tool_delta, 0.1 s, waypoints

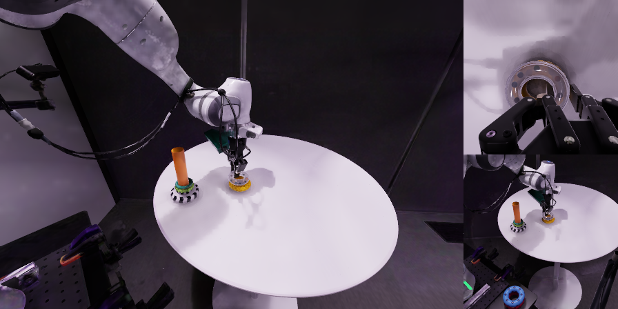R 9 404 584, -3 100 1, -42 -2 91, 24. Camera 454, -1 48 88, 100 1 0

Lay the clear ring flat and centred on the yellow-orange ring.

R491502510503497500476
